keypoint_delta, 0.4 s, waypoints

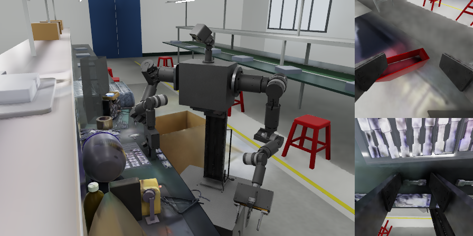R -136 714 1357, 0 100 -1, -34 1 94, 45. L 296 830 962, -34 66 -67, -89 1 46, 86. Base. Head -43 49. Camera 730, 0 34 94, 100 0 0

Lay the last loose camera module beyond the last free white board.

R499501499502499495498499506 L500500500500500500500501500 B500500500 E500500
